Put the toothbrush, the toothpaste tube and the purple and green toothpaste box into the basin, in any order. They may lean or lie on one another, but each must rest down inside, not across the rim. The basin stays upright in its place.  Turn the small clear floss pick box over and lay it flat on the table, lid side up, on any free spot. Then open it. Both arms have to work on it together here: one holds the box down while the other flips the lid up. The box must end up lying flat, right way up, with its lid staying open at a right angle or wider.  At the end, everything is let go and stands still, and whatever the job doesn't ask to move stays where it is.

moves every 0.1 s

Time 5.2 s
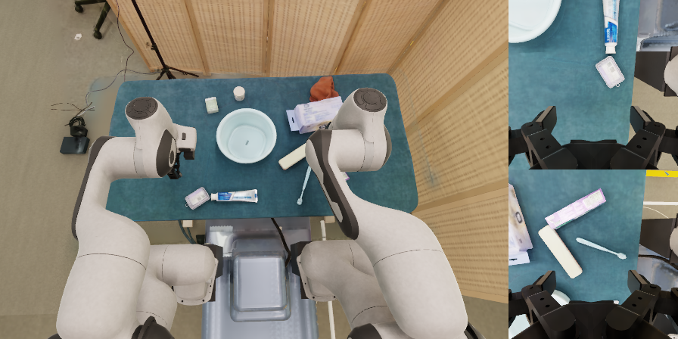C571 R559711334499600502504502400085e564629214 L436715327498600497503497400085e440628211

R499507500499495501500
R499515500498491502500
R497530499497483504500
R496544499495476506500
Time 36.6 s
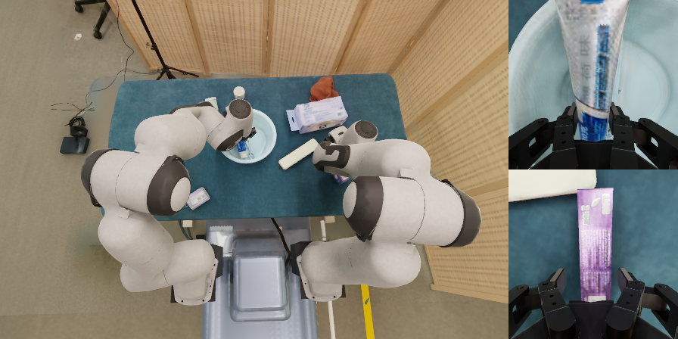C571 R583773347499600501589500547062e567623273 L482768372494599513595502530034e440631288

R502509508498500499460 L510519509
R501506507498500499460 L509514509
R501506507498500499460 L508511509
R500506506498500499460 L508510508
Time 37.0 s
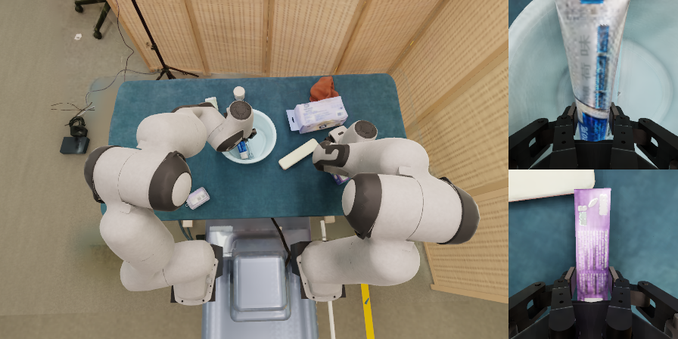C571 R583773347499600501589500547033e567624274 L483771372494599513595502530034e440633290

R500507506498500499463 L508508508501500498518
R500507504498500499471 L508508507501500498518
R500496503499500500471 L508508507500501498518
R500485502500501500471 L507508507500501498511
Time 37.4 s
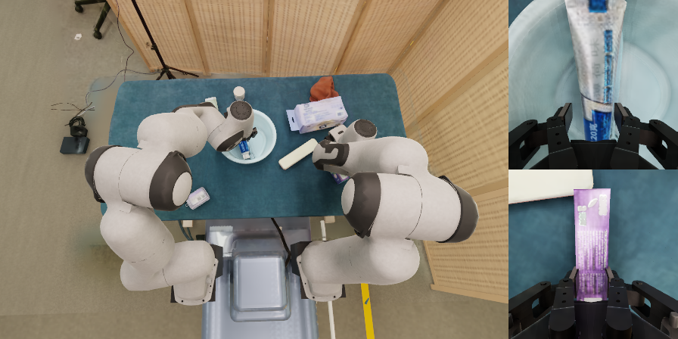C571 R583773348500600502588500547029e567624274 L483771373494599514595501530051e440633291

R500469502508505503490 L506498504
R499454501516509507490 L505486501
R485443504523513510490 L499468493497504500533
R471437504527514511490 L494453485495508501533
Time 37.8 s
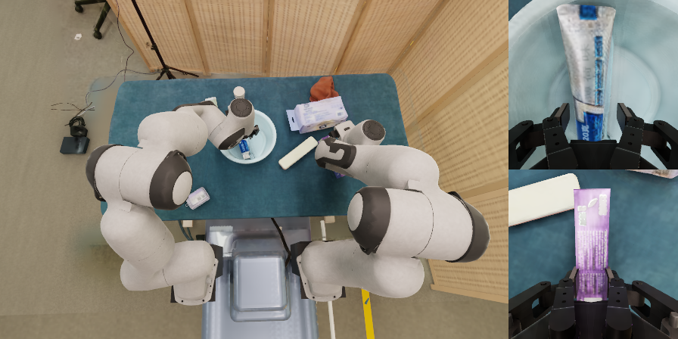C571 R582763353495599516592498538029e568622265 L486768374497599513596499529060e441633290

R448444507523511510490 L477442472490517505529
R430453511518508508490 L463437462486524508521
R418463515511505506490 L447442449482531510512
R415471520507504504490 L438449439479536511500
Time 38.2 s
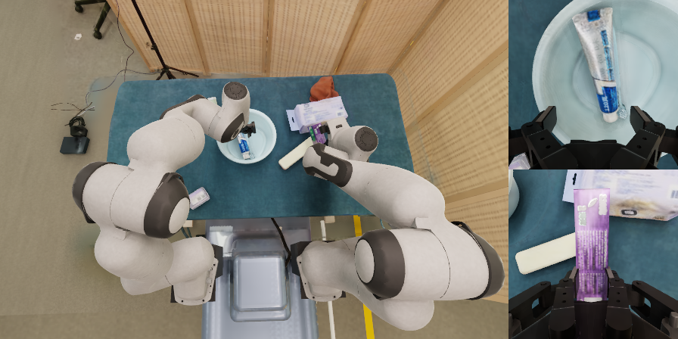C571 R563749357490594533595499532029e568620251 L478752368493600500600507507085e442626276

R417478522504503503490 L432461431477538510500
R420481526502503501490 L431470427476539510500
R423482530501503500490 L431478425475539509500
R424484533 L431482425475539509500
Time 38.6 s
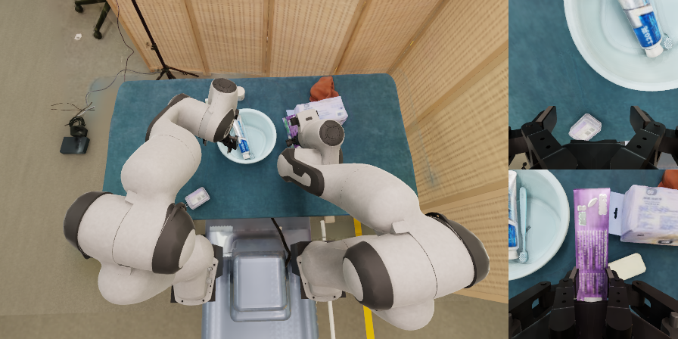C571 R537742363488592537595500531029e563620251 L460743350480596482593513466085e446622261

R426487534499503500490 L434485428476537508500
R428489534497503500490 L435486431477536508500
R432490534497503499490 L440488438480533507500
R435490533497502499490 L446488442482529507500
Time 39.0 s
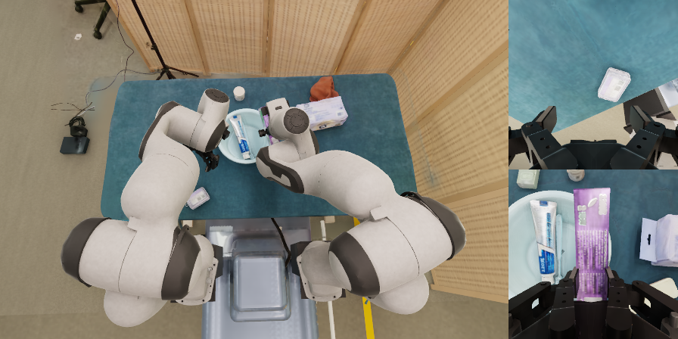C571 R512738371487592537595501531029e557621259 L443740334465589471576508435085e450621251

R445492531497502499490 L456490450485525506500
R453493528498503498490 L463490455486521505500
R467496523498503498490 L471492462489517504500
R477497518498503498490 L477493468491513503500
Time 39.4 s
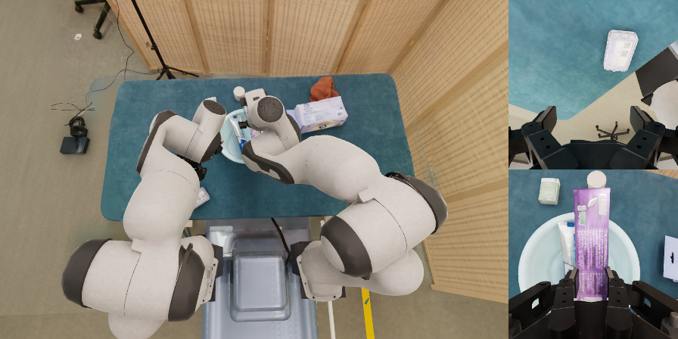C571 R496735376486592537595502531029e554622267 L433738325456584469562503421085e452621243

R490499513498503498490 L484495475493509502500
R498500509498502498490 L489495480495506502500
R503500505499502497490 L492496484496504501500
R504500503499502497490 L494497485496503501500
